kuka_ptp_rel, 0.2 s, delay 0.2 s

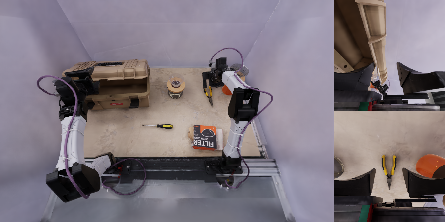R joints 0 126 103 -35 -3 -5, 522 -293 62, 52 6 -85, 10 -99 0, 85. L joints 18 61 55 -8 8 -87, 376 361 322, 95 16 -25, 25 2 97, 70. Camera -110 11 854, 48 -1 -88, 0 -100 1

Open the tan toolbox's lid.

R: PTP_REL {A1 -0.12, A2 -0.32, A3 -0.83, A4 0.64, A5 -0.16, A6 -0.04}
R: GRIP(85.8)
L: PTP_REL {A1 -0.97, A2 6.70, A3 11.74, A4 -5.96, A5 -0.70, A6 -0.14}
L: GRIP(70.2)
